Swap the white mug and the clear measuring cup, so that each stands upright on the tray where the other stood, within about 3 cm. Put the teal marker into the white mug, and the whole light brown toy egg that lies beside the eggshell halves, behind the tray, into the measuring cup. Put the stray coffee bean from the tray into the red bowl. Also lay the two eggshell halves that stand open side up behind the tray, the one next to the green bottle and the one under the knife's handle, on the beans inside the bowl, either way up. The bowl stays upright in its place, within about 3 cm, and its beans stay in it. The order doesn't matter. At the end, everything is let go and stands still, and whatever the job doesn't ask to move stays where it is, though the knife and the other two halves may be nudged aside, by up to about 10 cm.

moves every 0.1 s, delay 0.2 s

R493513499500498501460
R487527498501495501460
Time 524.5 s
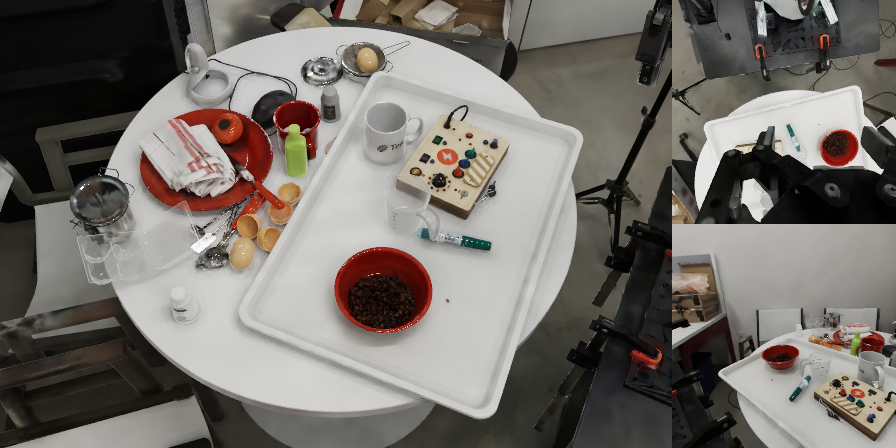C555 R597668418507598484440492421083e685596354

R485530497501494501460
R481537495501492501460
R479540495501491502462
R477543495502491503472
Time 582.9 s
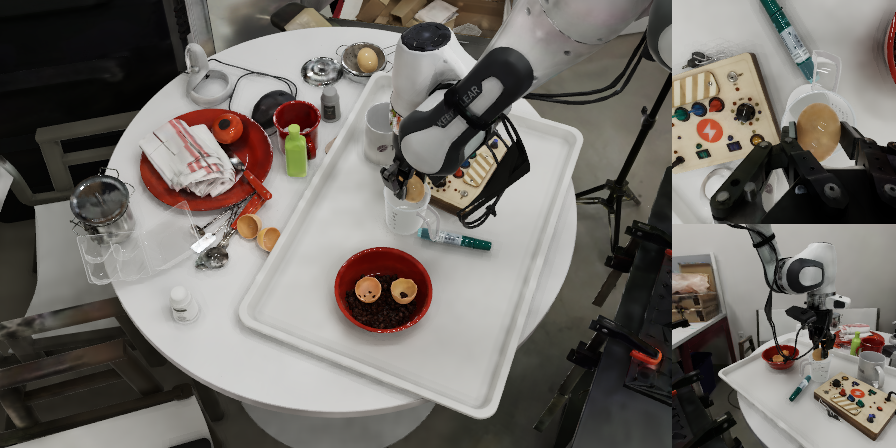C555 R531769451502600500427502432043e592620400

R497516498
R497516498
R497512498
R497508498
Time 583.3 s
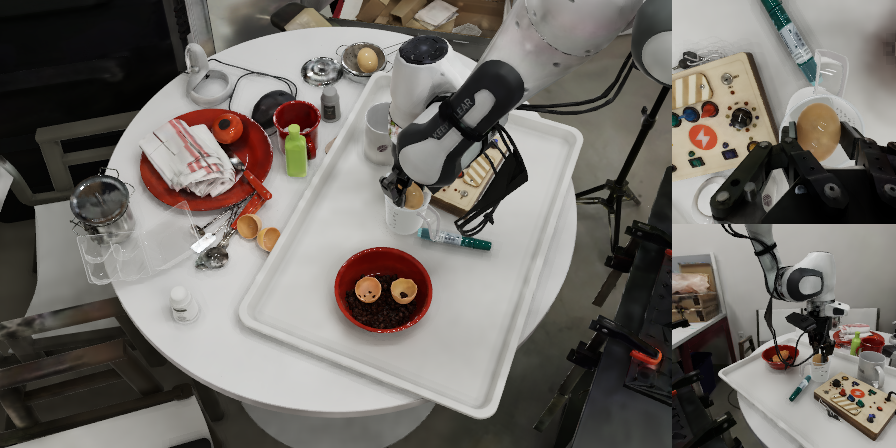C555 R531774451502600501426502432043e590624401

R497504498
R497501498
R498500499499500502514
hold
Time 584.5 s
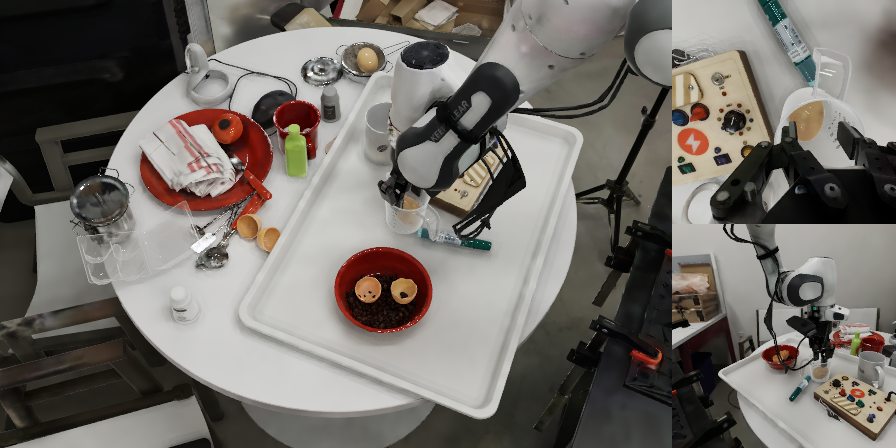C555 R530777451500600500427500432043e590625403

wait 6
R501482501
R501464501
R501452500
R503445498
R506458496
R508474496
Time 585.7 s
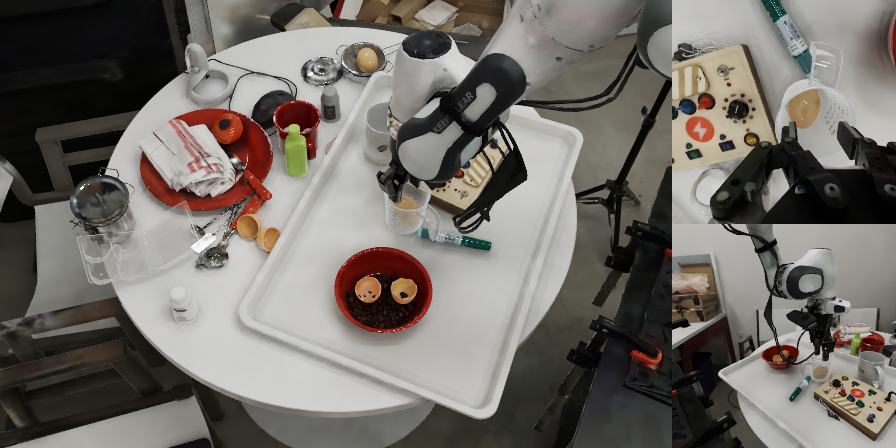C555 R528767452498600501427499432043e592620401

R503490491500500495500
R498500487502500494500
R493503486503500493500
R491504488503500493500
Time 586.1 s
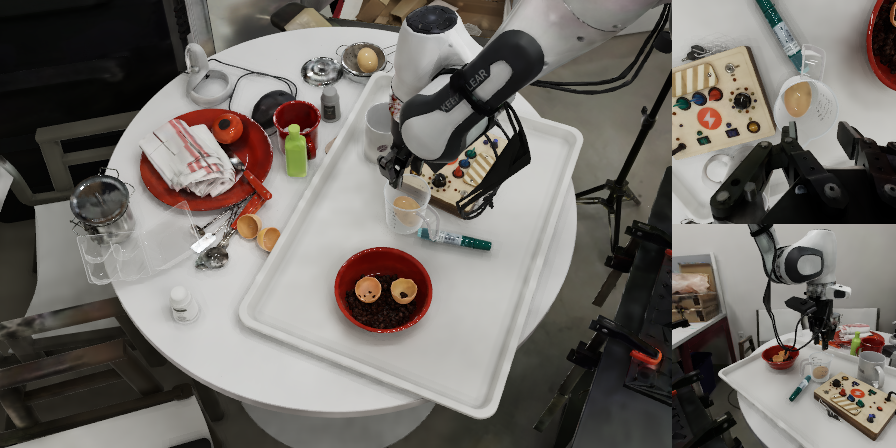C555 R528760450498600501427499432043e595615397

R492505492503500493500
R494505498503501494500
R494505501503501494500
R493505502503501494500
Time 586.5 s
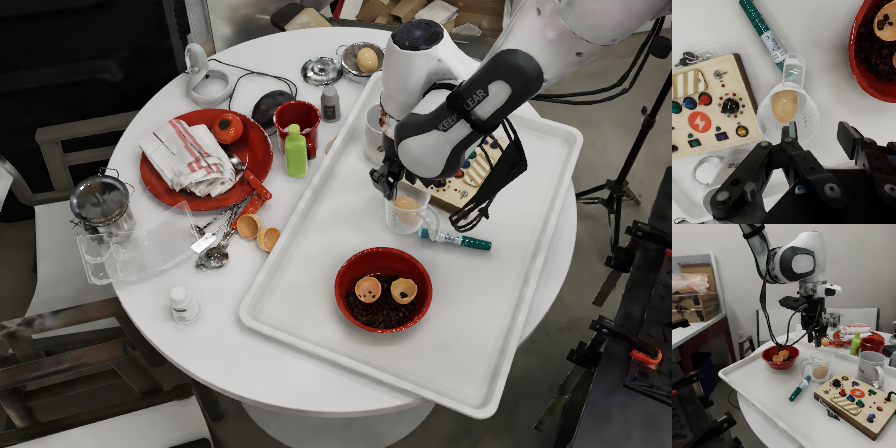C555 R526760445501600502427502431043e594615394

R492506502503501494500
R491506502503501494500
R493506504503501495500
R496505506502501495500
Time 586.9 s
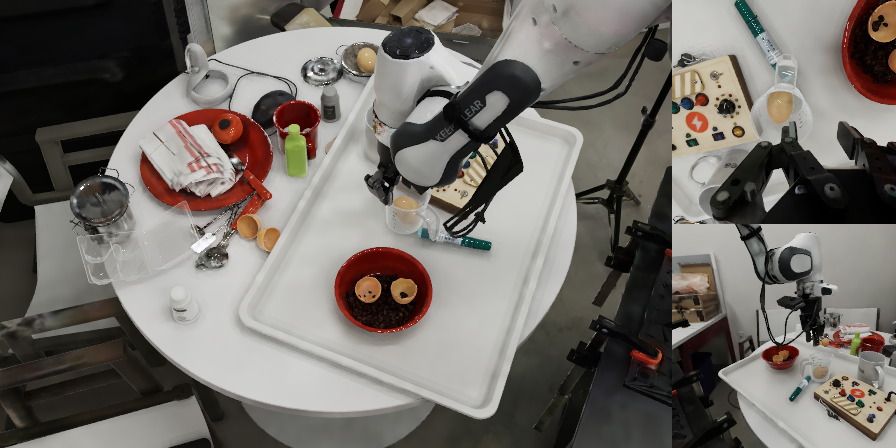C555 R524760443503600504427505432043e593615392

R498505507502501495500
R499504508502501496500
R499504508502501496500
R499504507502500496500
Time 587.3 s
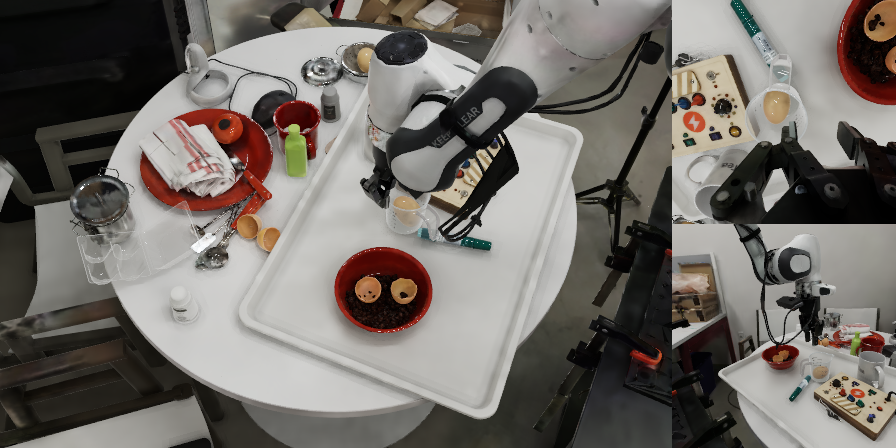C555 R523761442503600505427506432043e592616391

R498504506501500497500
R498504504
R499503502
R500501501
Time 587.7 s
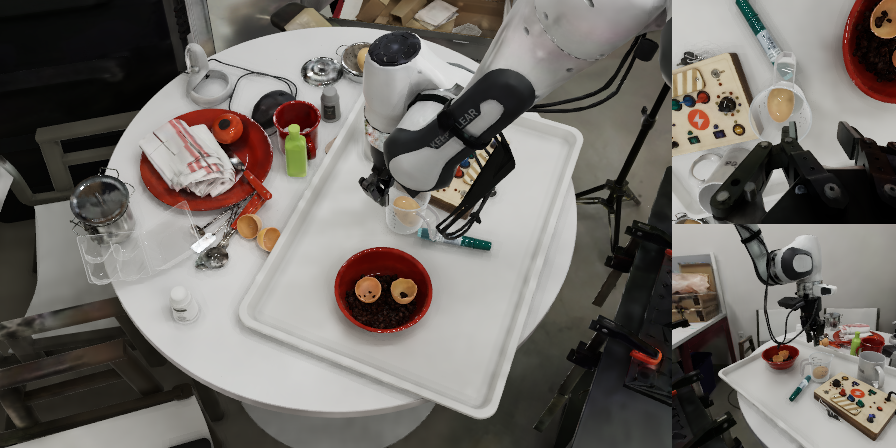C555 R523761443506600506427509432043e591617391

hold
hold
R501498500
R501498499
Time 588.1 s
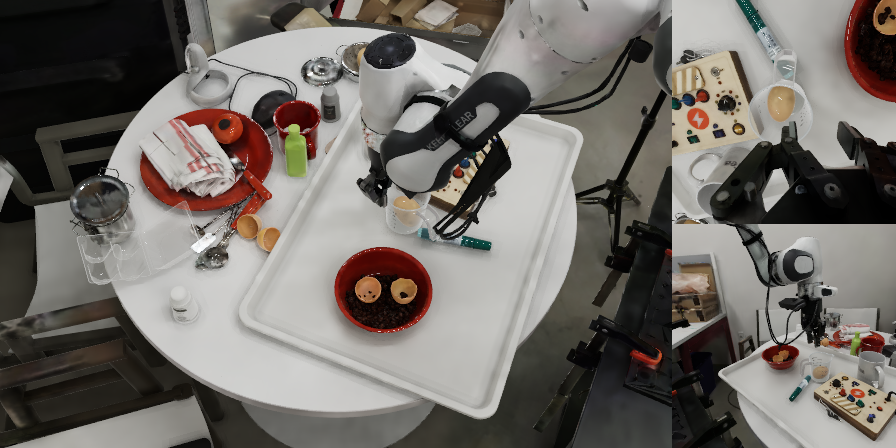C555 R522762444507600507427509432043e590618391

R501498499
R501498499
R501498499
R501498499
R501498499
R501498499
R501498499
R501499498
R501499498
R501500498
R501500498
R501500498
R501512499500500500483
R501523501500500500483
R501533503500500500487
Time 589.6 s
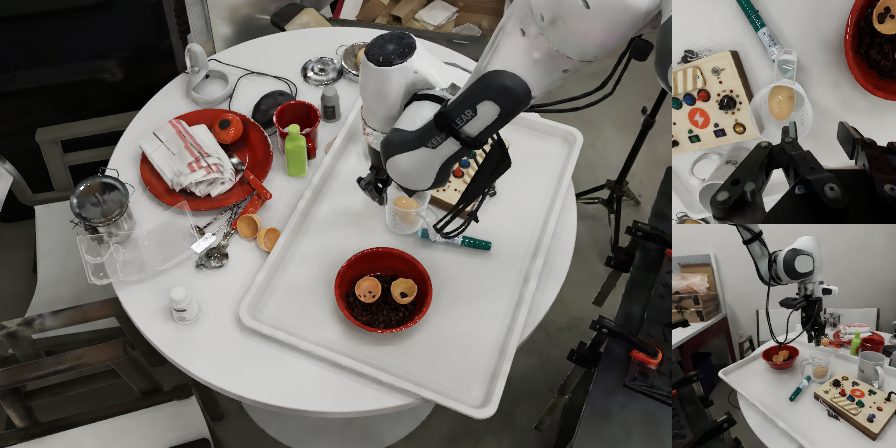C555 R522762444507600506427509432041e590618392

R498542507
R496541508
R493537509
R491527508
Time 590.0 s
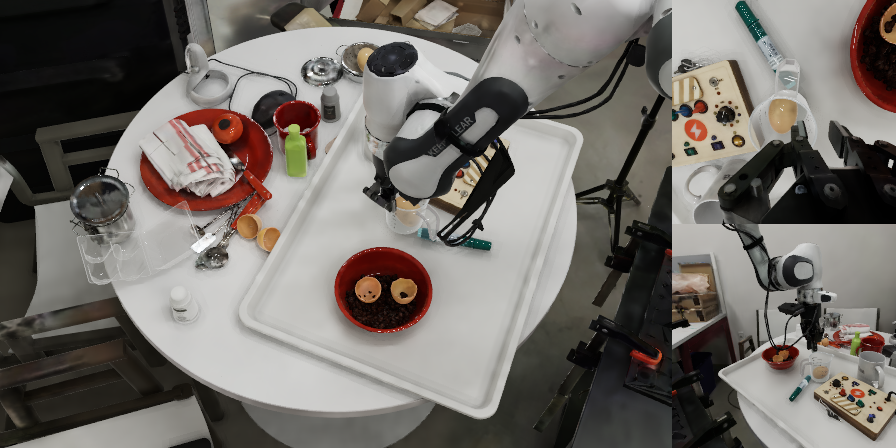C555 R526769443509599505427510433026e589621393

R489517507502499502500
R488511507502500503500
R488508507502500503500
R489508506502500503473
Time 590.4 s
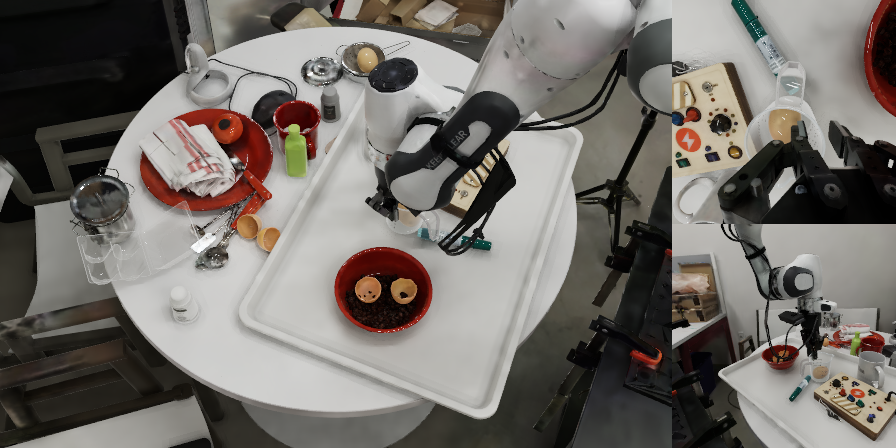C555 R526774443509599505427510432026e587625394

R490508506501500502473
R491509505501500502478
R494507504501500501487
R497506502
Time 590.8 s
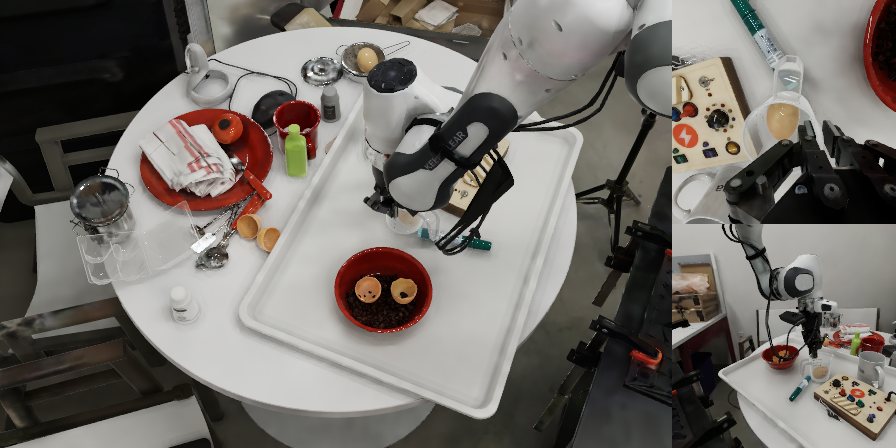C555 R524774444508599506427510432008e586625394

R499506501
R499505501
R500505501
R500505501
R500505501
R500505501
R494495502500502500497
R489485503500504500497
R476483505500508500497
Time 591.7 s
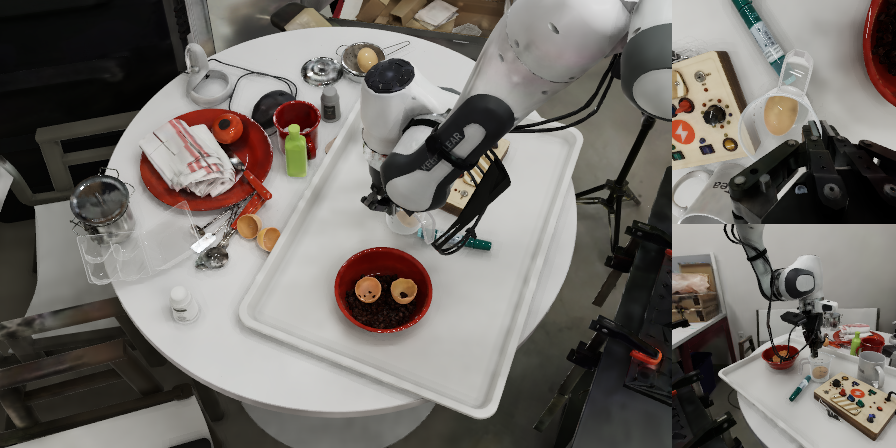C555 R523774445507600506427510432003e586626394

R466482507500512499497
R459484508500514498497
R455490509500515498497
R454496509500515497497
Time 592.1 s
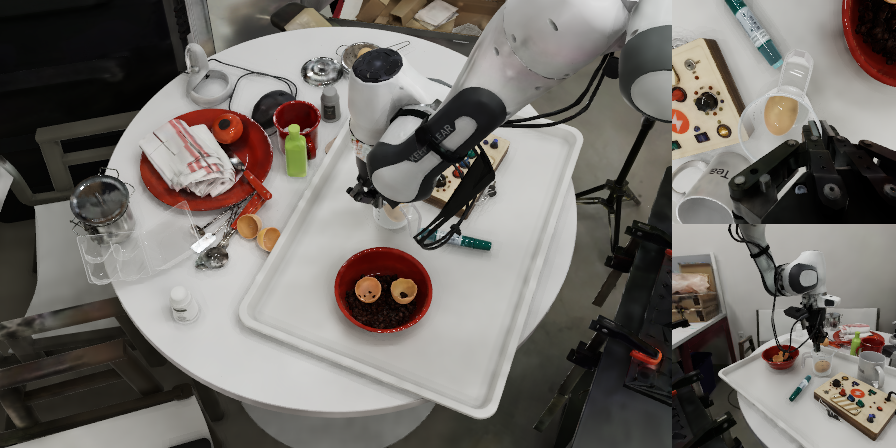C555 R516770447505600506423508437003e585627395

R457500509500514497497
R465502508500512497497
R472506508501511497497
R478508507501510497497
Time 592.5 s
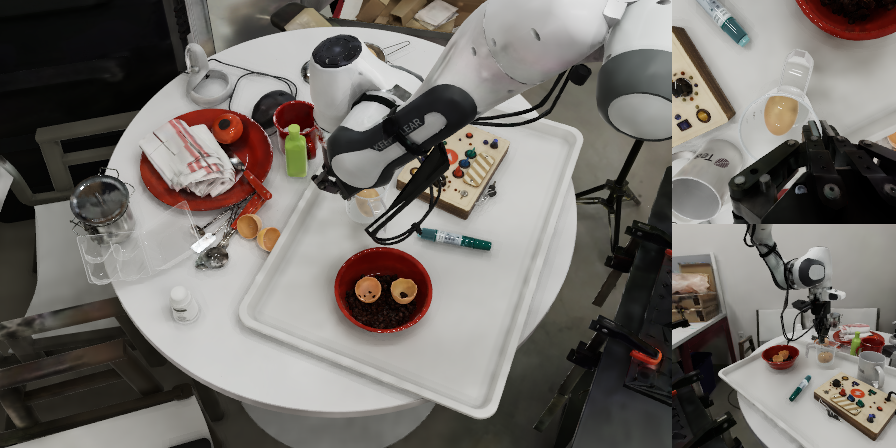C555 R503768449506600504415507447003e581634395

R482508506500509497497
R485507505500507497497
R487505504500506497497
R491502504500505498497
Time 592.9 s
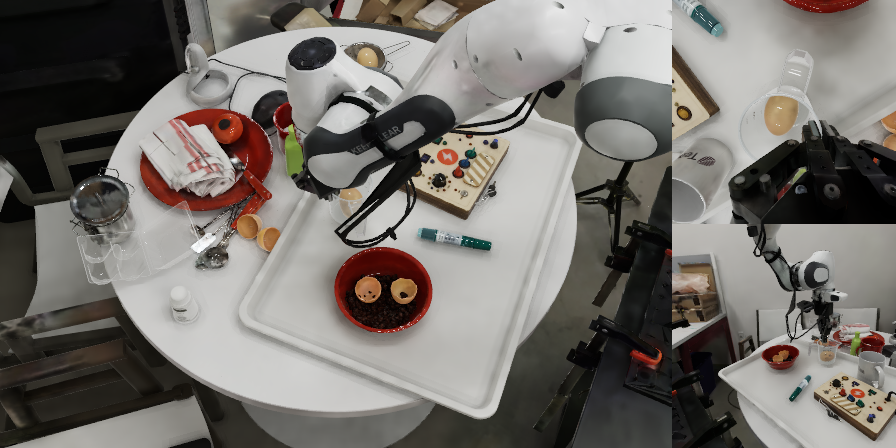C555 R496771450506600504412508454003e578642396

R495502503500505498497
R499503502500504498497
R502504502500504497497
R503505501500503497497
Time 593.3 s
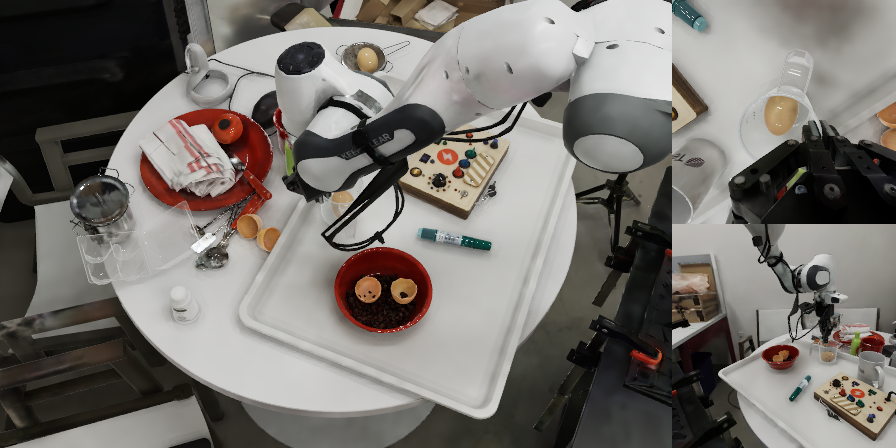C555 R492773451506600504410508456003e577647396

R503505501500503497497
R504504501500503498497
R504504501500503498497
R504504501500502498497
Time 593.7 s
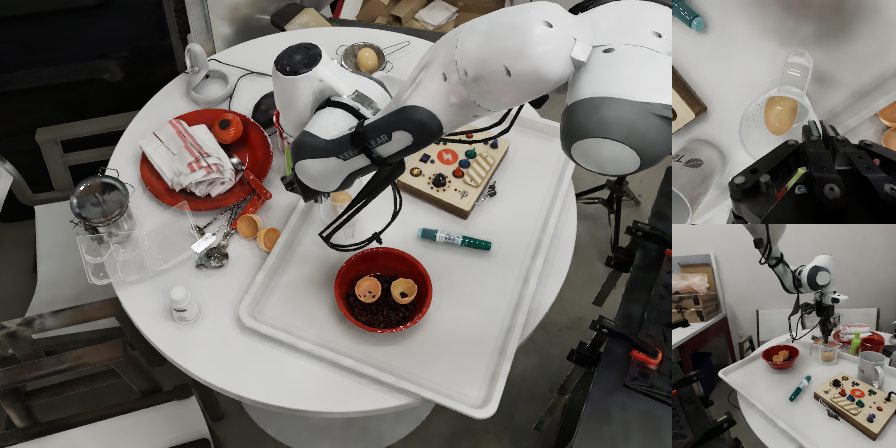C555 R492774451507600504410508457003e577648397

R504504501500502498497
R504504501
R504504501
R504504501
R504504500
R504504500500502498523
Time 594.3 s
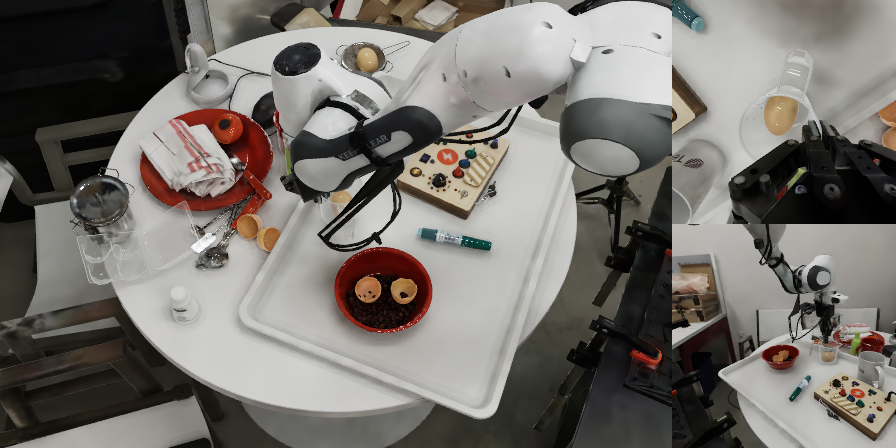C555 R492774451507600504410508457003e577649397

R504504500500502498523
R504504501500502498520
R502499501500501499510
R500495500
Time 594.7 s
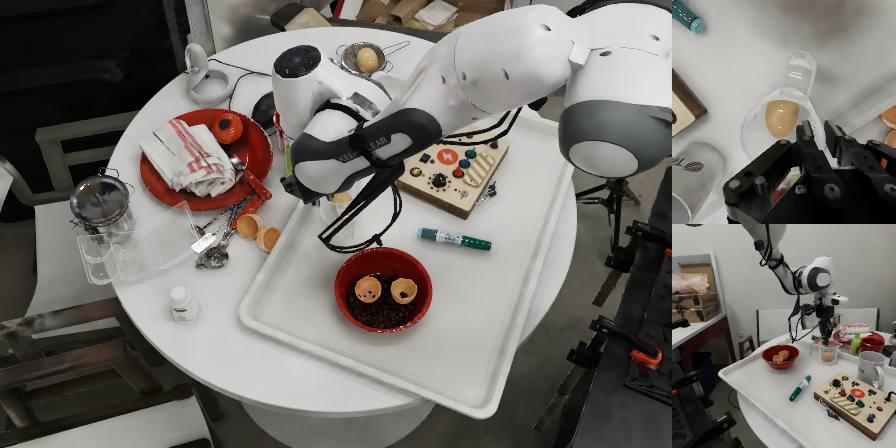C555 R493776451508600504410509458025e576650397

R499493499
R500493498
R501495498
R502497498
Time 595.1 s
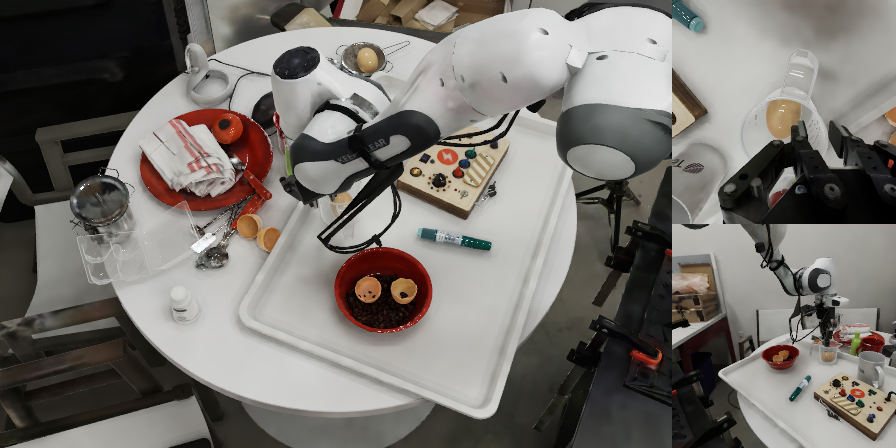C555 R492776452509600504409509459026e576651397

R503497498
R503498498
R503498499
R502483498
R501469498
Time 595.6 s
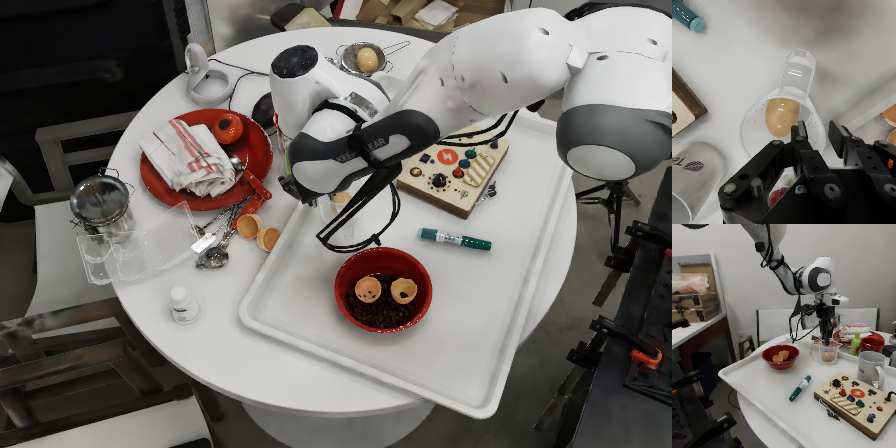C555 R492775452509600504409510459026e576650397

R507454507499494501500
R514445515498488502500
R525456527498483502500
R533471534497482501500
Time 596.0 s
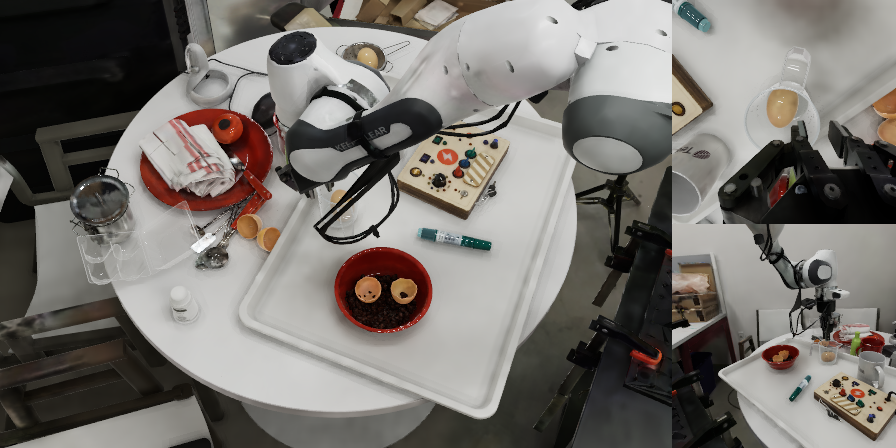C555 R491765453507600504410508457026e578644397

R536485537497482501500
R534497538498482501500
R530504537498481503500
R526506536499481504500
